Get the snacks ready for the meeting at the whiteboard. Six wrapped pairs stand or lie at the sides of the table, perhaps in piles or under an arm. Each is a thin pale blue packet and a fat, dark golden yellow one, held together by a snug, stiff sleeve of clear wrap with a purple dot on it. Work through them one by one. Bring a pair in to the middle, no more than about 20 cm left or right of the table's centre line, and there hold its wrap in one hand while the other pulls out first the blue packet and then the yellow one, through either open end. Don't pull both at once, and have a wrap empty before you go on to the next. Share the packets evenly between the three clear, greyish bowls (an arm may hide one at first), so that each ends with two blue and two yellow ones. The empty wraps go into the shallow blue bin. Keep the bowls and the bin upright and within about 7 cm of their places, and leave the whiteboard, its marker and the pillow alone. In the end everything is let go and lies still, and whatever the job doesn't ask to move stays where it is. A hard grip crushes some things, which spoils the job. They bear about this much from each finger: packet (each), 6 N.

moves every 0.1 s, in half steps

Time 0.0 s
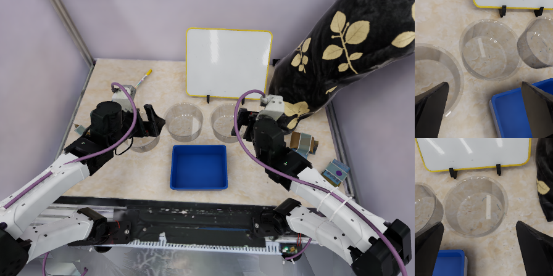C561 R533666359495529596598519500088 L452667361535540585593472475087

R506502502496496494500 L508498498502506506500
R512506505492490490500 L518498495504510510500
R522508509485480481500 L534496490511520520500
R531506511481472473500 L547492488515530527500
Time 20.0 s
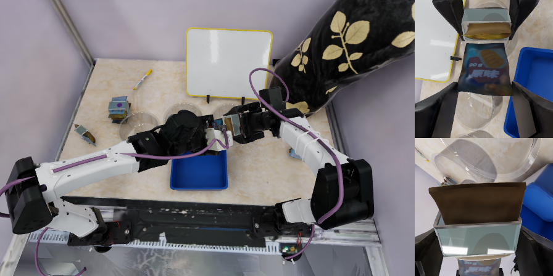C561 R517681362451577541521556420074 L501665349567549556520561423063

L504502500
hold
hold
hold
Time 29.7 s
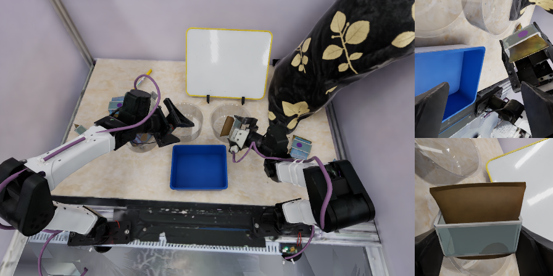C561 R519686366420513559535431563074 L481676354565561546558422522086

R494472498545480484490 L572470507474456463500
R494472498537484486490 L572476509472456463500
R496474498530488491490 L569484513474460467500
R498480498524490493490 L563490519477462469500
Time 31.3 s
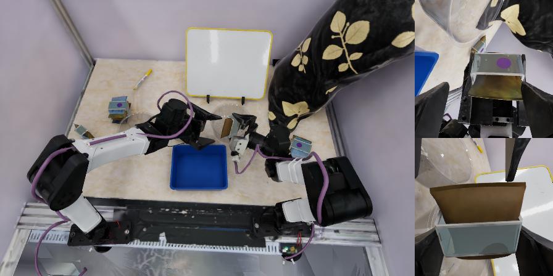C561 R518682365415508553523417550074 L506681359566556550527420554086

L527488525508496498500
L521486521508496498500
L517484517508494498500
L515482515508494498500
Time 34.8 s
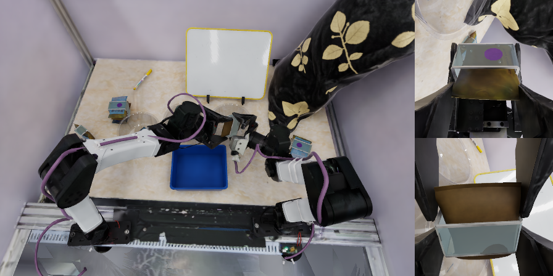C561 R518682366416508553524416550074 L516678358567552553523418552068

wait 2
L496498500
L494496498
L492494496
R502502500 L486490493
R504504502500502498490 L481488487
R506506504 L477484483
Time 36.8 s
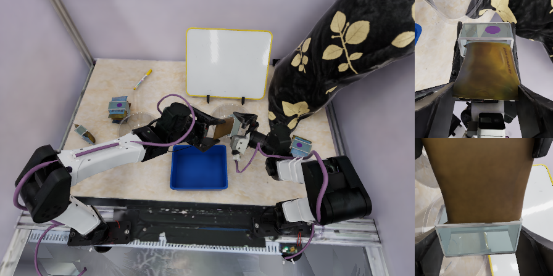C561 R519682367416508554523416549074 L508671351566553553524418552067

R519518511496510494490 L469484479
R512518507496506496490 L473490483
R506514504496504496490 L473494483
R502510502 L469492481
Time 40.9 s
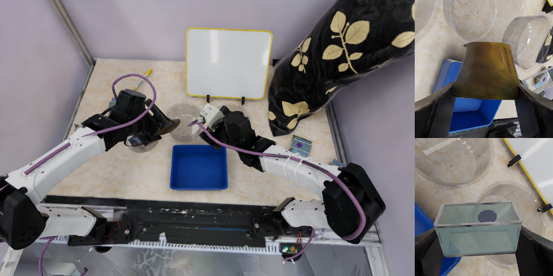C561 R505684363451549572564464568074 L461677357528575560572442538067

R496554466444550497490 L413504518508502550500
R496552462446550497490 L415504520508502550500
R494550460448552494490 L417510524506502550500
R494548458448552494490 L421516524506502550500
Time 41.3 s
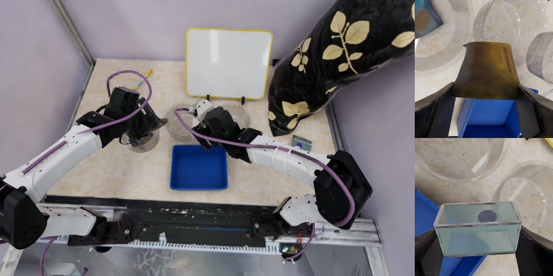C561 R500687359463564568577480561074 L450679360514576563583456535067

R492546456450552492490 L425524528504502550500
R494546452450552492490 L429532529502504552500
R496544448449552490490 L433544531500504552500
R495542446449550490490 L435550533500502552500
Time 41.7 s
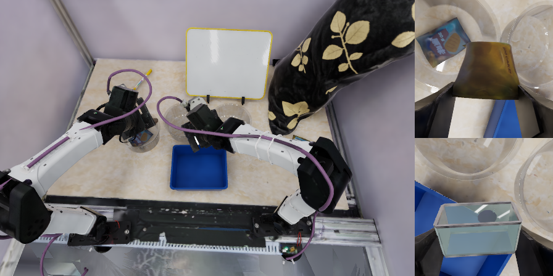C561 R494690355474577558588494547074 L441683364500576565591474531067

R497540442451550488490 L440562535500502552500
R499540440451550486490 L441576533498502552500
R501542436451550484490 L449586526498500546500
R501544432449550482490 L457586524498500538500
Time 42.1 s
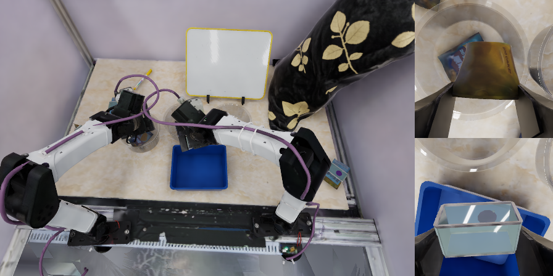C561 R489691350483586548595502530074 L436692367488576564596491528067

R507546434453546482490 L469568517501498528500
R511546433455542480490 L477552515503496520500
R517552439461534480490 L482530511505494514500
R517558445465530480490 L484516509502494510500
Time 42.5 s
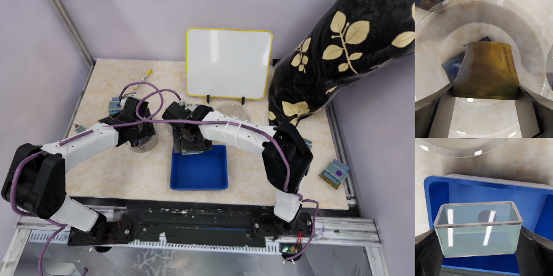C561 R484695345491593535599505511074 L433701369483574565596499526067

R520570457475520481490 L486510505500494510500
R520578467481512481490 L486512501498496510500
R523562475487506483490 L486514499496494510500
R515554487489504484490 L486514497496494510500
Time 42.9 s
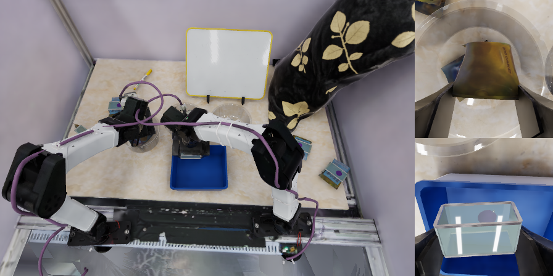C561 R483701343495595529600505503074 L433700370483573566596499527067

R510548496489502482490 L488512497496496508500
R512540495489502482490 L492506496498496504500
R508538500491502484490 L496502496
R510532500493502486490 L498502496
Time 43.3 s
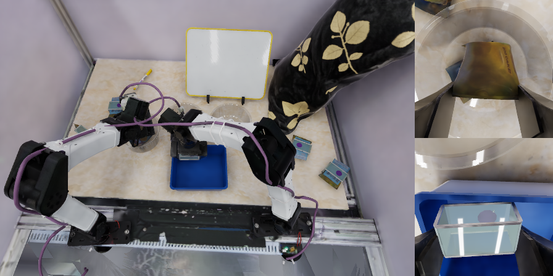C561 R481706344496596528600503503074 L431702370479573565596502528067

R510530502493502488490
R510532502493502486490 L500502496
R514534495493502486490 L502502496
R516534491493502486490 L502502496
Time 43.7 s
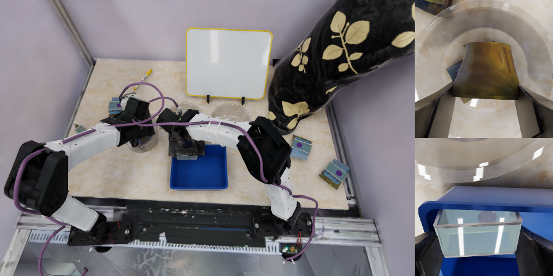C561 R479708346496596528600503503074 L431702370478573565596503529067

R520536489493502486490 L502502496
R522536489493502486490
R524534489493502486490
R525532487493502484490
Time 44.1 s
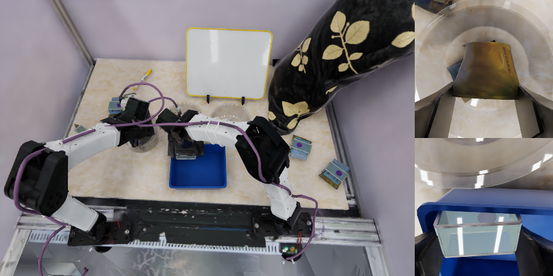C561 R478709346495596528600504503074 L431702369478573565596503529067

R529530485491502484490
R531530485491502484490
R531530485491502484490
R529530483491502482490
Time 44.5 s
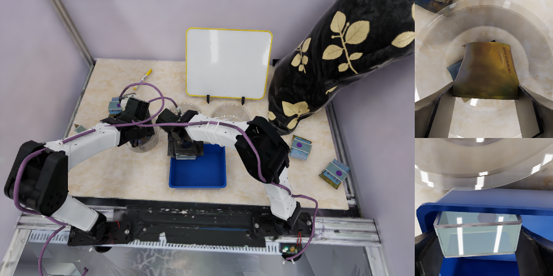C561 R478710346495596528600504503074 L431702369478573565596503529067

R529528483491502484490
R529520485493502486490
R525508489496502490490
R518502491498502492490
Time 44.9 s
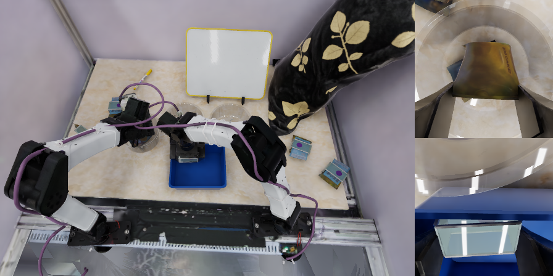C561 R480713345499597525600500503074 L431702369478573565596503529067

R512498495
R506498500
R502496504
R500496504
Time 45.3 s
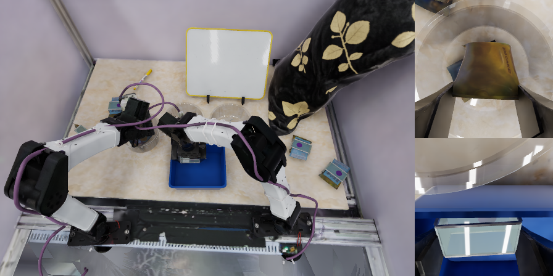C561 R482713344502597524600497502074 L431702369478573565596503529067

R498496504
R498498502
R496496502
R496496502
R496496502
R496498502
R496498502
R496498502
R498498502
R496498502
R498498502
R498498502502498502514 L500500500500502500520
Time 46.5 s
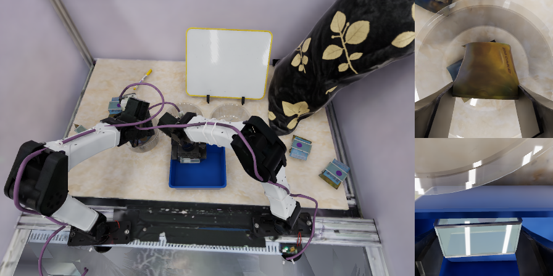C561 R482713344503597524600497502074 L431702369478573565596503529069

R498498502502500502510 L500498500500500500520
R498498502502498502509 L500492498500500500515
R498498502 L502484494
L503468488
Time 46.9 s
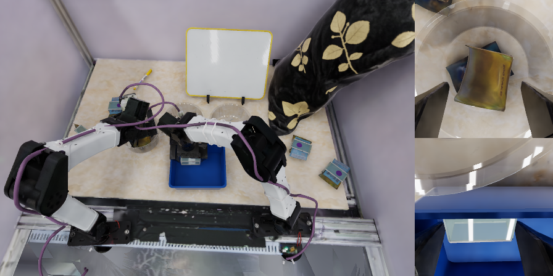C561 R482713344502597525600497502084 L431702369478574564596503529087

R500498500 L503452484
R500486498 L502428490500502500500
R502474496 L500410502498504500500
R502458496 L483416531490508498500
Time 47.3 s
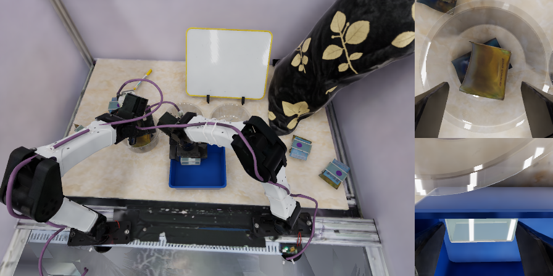C561 R481712345501597525600498502084 L432694368479574564596503528087

R504442494 L466434550482512499500
R502440496 L454462550476514501500
R502432494500502504500 L446492551468518502500
R504432492498506508500 L450510546464524502500
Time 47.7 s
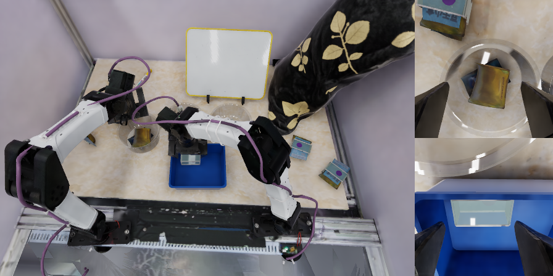C561 R481706345500596526600499502084 L426686377482577561596502527087

R506438490498506508500 L458508544468524502500
R502436490497514520500 L452502550470526499500
R498436490496520532500 L452500550470526499500
R498450490495518528500 L464500536476522499500
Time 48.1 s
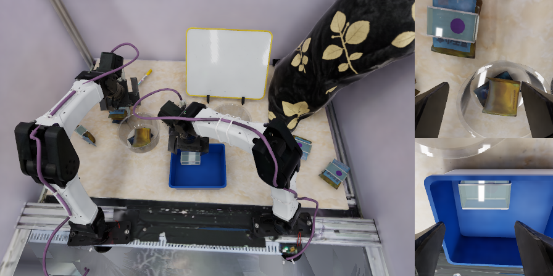C561 R482695344493596529600509497084 L418686389487585551598504518087

R498460490494520534500 L460504534476522499500
R490468494494522538500 L461506528474524497500
R490472492492526546500 L456502542474524497500
R484462497492528552500 L448508543474522495500
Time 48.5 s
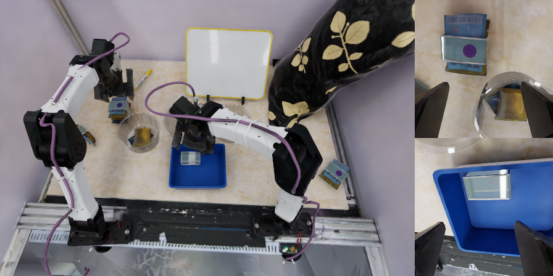C561 R484690344481594530596524485084 L412685398492589545599504511087

R478452501495528556500 L451520524474522497500
R472448503497528558500 L459526512474522495500
R472448503495528558500 L470534499476520495500
R472448503495528558500 L478540497480516495500
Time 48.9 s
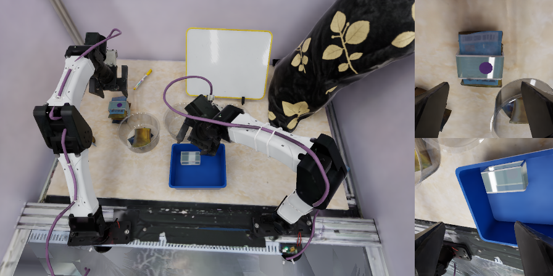C561 R484683344464587534584546472084 L406689403495593537600503504087

R472446507495528558500 L486534491484512497500
R472444509495528558500 L492520490490510496500
R474444509495526558500 L494506494496506498500
R475444511497526558500 L494498498498506498500
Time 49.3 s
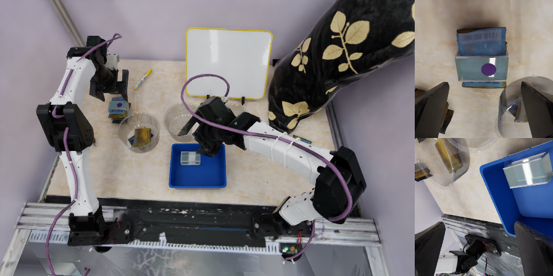C561 R483677345451577541566564459084 L405692402497594533600503501087

R476446511497524558500 L494498498
R476448511499522554500 L494498498
R478454511498518548500 L494498500
R477458513498514542500 L494502498
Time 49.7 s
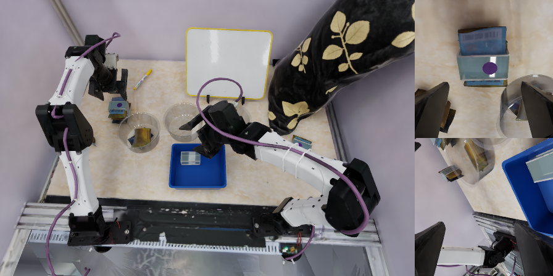C561 R483671346441566548545575452084 L404691402498594533600503499087

R479462513498512540500 L498504498
R480468511500510534500 L500506498
R478476511499506530500 L502506498
R475480513499504526500
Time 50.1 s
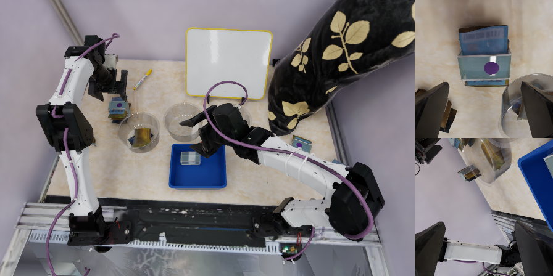C561 R482668347437558552532580449084 L404692402498595532600502498087

R473484513501502522500
R478490509501500516500
R482498505498498510500
R484502501498496508500
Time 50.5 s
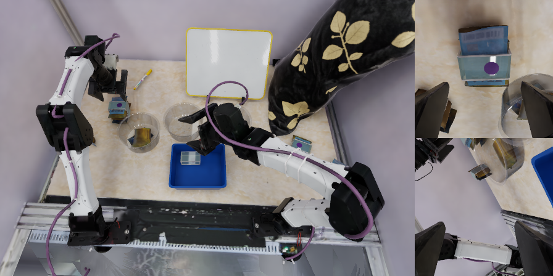C561 R481666349435554554526582449084 L404692402498595532600502498087

R486506501498496506500
R486506501498494504500
R488508499498494504500
R490508498
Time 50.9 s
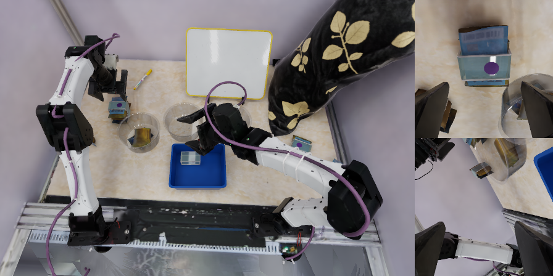C561 R479667349433553553525582449084 L404692402498595532600502498087

R494502498
hold
hold
L500496502
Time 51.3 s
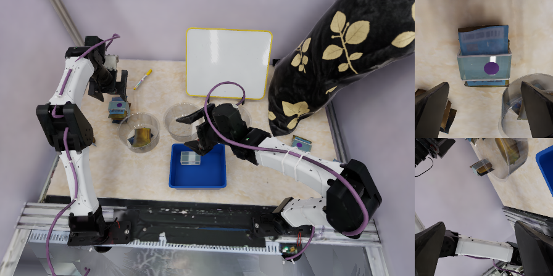C561 R479667348432552552525583450084 L404692402498595531600502498087

L500496502
L500496502
L500496502
L500496502
L500496502
L500496502
L500496502
L500496502
L500496502
hold
L500496502
L500496502
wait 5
L500516492496498500500
L499530484494496498500
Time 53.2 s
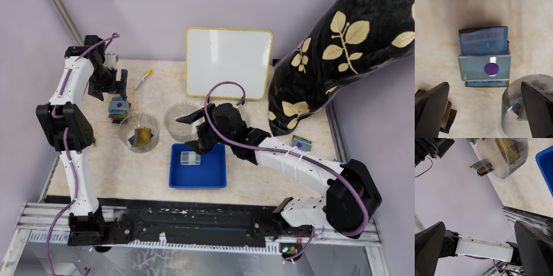C561 R479667349432552552525583450084 L404692402498595532600502498087

L499544484492496498500
L499550484490494498500
L498540494494492498500
L498542500494492500500
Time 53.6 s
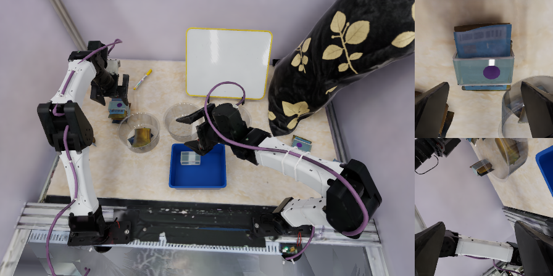C561 R479667349432552552525583450084 L404697401499596529600502499087

L498552496494494500500
L498560492492494500500
L498562490492496500500
L498552494494496500500
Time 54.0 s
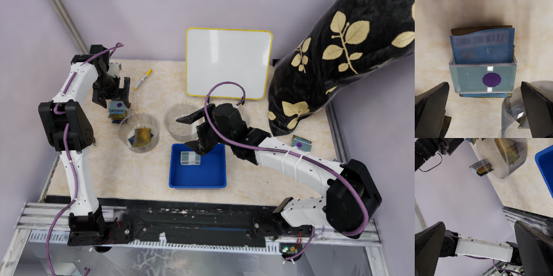C561 R479667348432552552525583449084 L404702400499596527600501500087

L496546496496496500500
L498546494496496500500
L498544492494496500500
L498540492494496500500
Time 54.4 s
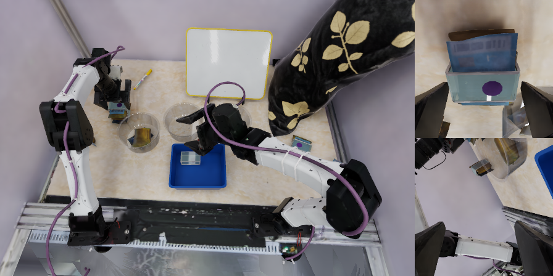C561 R479667348432552552525583449084 L404705400499596528600501500087

L496536494496496500500
L496536492494496500500
L497536488494496500500
L498530490494496500500
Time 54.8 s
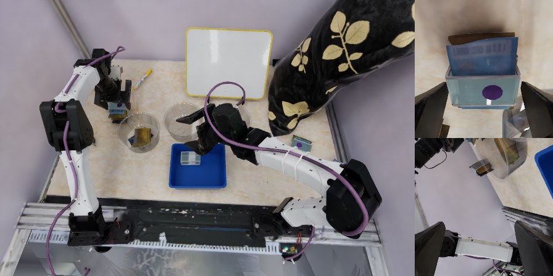C561 R479667348432552552525583449084 L404706401499596528600501500087

L498530490494496500500
L498526490494496500500
L498526490494496500500
L498524490494496500500
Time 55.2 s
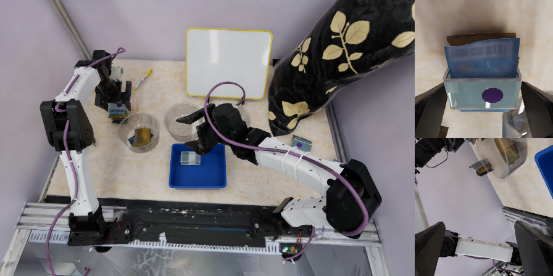C561 R479667348432552552525583449084 L404707400499596527600501501087

L496518492494498500500
L496512496
L496506498
hold
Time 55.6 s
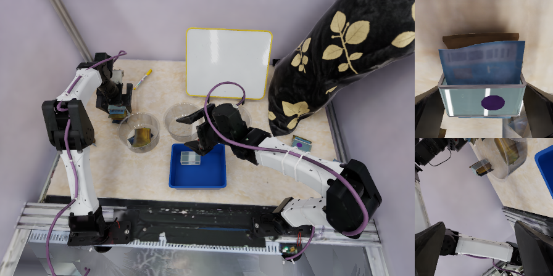C561 R479667348432552552525583449084 L404710399499597525600501502087

L498494500
L498494500
L498494500
L498494500
L498494500
L498494500
L498494500
L498494500
L498496500
L500496502
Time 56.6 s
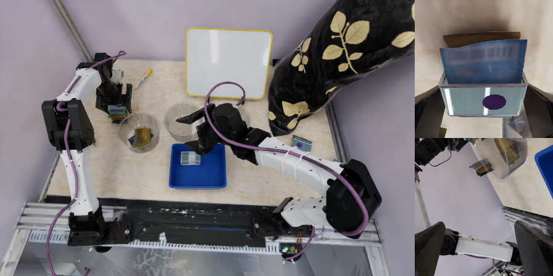C561 R479667348432552552525583449084 L404710399499597525600501502087

L500496502
L500496502
L500496502
L500496502
L500496502502500500460
L500498500500500500460
L502498500500500500460
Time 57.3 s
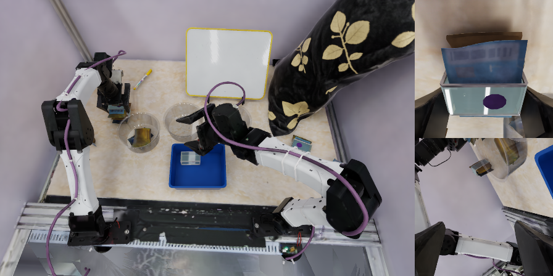C561 R479667348432552552525583449084 L404710399498597525600502502074

L502498500500500500460
L502486500500500500460
L502474500500500500460
L506458508508506502490
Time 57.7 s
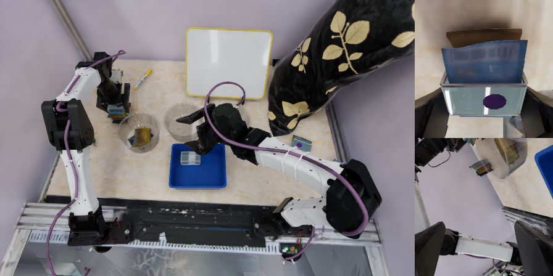C561 R479667348432552552525583449084 L404709399498597524600502502074

L511446518516510501490
L521446527526520503490
L530438541538530504490
L542434550548536506490
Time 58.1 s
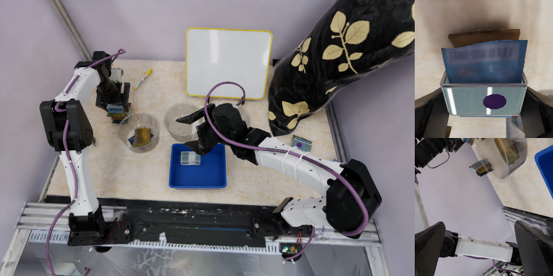C561 R479667348432552552525583449084 L404707400498596528600503497074

L551428558556542505490
L561426563562544505490
L563426565564546505490
L563424563564546505490
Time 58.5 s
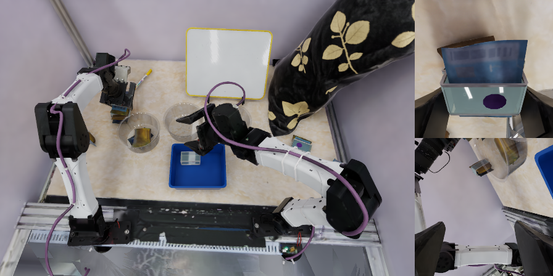C561 R479667348432552552525583449084 L409704402502590544598507481074

L565420561566546505490
L567412557568544505490
L570406551570546503490
L574398547572546503490
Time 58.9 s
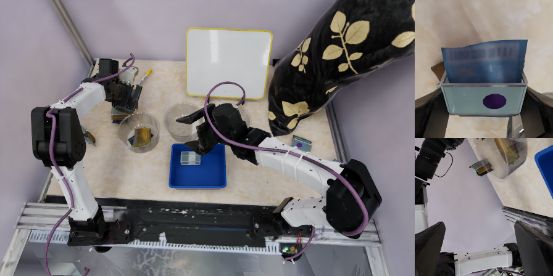C561 R479667348432552552525583449084 L416702404509580559593514466074

L576390542572546503490
L580386536572546503490
L584382530574548502490
L585382520574548501490
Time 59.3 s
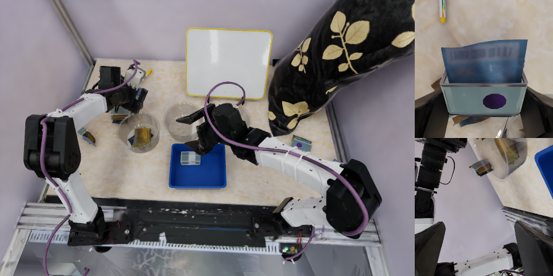C561 R479667348432552552525583449084 L423697404518569570586523455074

L585382512574548501490
L584382506574548501490
L586380500574550501490
L588382492574552501490
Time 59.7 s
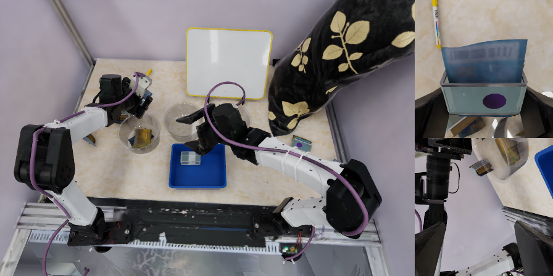C561 R479667348432552552525583449084 L432692400533554578575534444074

L587384486574552501490
L587390478574552502490
L587394470572552503490
L586402462572554505490
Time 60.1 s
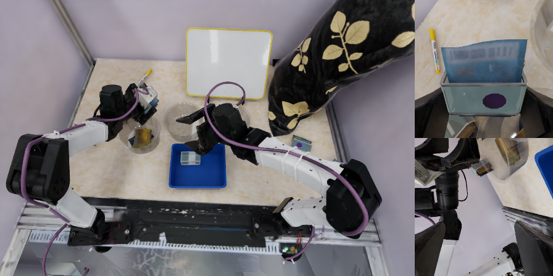C561 R479667348432552552525583449084 L440688393548540578562546437074

L584406458572554505490
L582414452572556505490
L580420446572556505490
L577426436570556505490
